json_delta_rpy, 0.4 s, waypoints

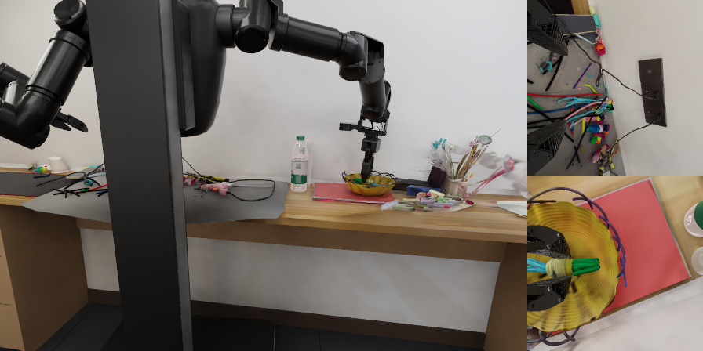R 370 -631 41, 4 7 -100, 90 -43 1, 26. L 273 443 228, 75 -32 -57, -40 -92 0, 92. Camera -917 -317 383, 97 7 -25, 7 -100 0

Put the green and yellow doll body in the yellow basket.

{"right": {"position": {"x": -2.0, "y": 0.3, "z": -8.0}, "rotation": {"roll": -0.1, "pitch": 0.2, "yaw": 0.0}, "grip": 0.00}}
